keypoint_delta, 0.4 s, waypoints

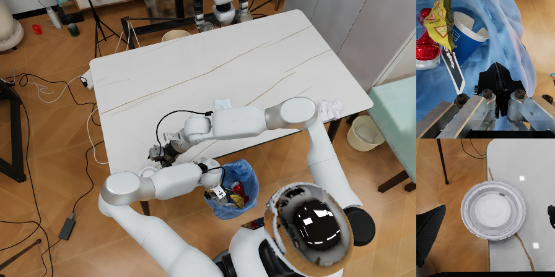R -236 1110 461, -65 72 -23, -31 2 95, 101. L 40 1306 398, 14 99 -2, -82 10 -57, 4. Camera 1936, 0 88 48, 100 0 0

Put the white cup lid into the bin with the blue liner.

R478556491503502496500500505 L500500500503499503496500498
